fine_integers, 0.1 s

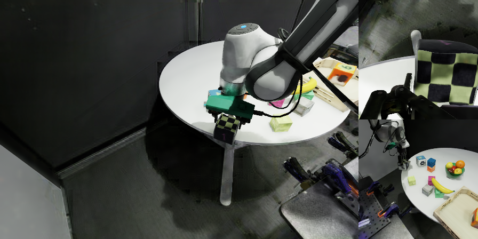R 501 224 62, 0 0 -100, 78 63 0, 88. Camera 156 550 564, 66 -25 -71, -43 -90 -8
50110,22385,6245,-13568,-28282,22,8794

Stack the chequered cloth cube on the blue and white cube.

50183,22439,5533,-13601,-28285,28,8860
